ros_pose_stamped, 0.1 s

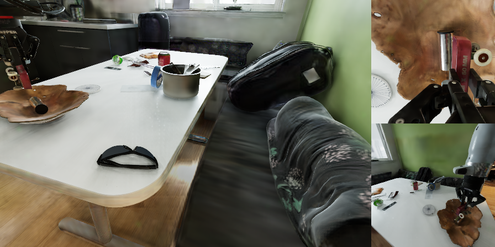R 398 225 144, 1 6 -100, -99 12 0, 20. Camera 280 -503 309, 67 55 -50, 65 -76 4
pose: {position: {x: 0.3980, y: 0.2253, z: 0.1437}, orientation: {x: -0.661, y: 0.749, z: 0.020, w: 0.021}}
gripper: {position: 0.0201}

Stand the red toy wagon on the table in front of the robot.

pose: {position: {x: 0.4165, y: 0.2051, z: 0.1444}, orientation: {x: -0.644, y: 0.764, z: -0.025, w: 0.029}}
gripper: {position: 0.0002}
